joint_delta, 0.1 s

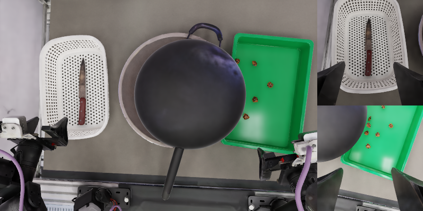R joints 30 53 68 -56 14 11, 230 -217 261, 74 16 -66, 22 -98 1, 86. L joints 32 52 49 -27 29 15, 283 399 223, 89 0 -46, 1 -100 2, 86. Camera 301 3 857, 4 12 -99, 2 -99 -12

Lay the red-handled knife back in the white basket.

R500500500500500500501 L505497504503514506501
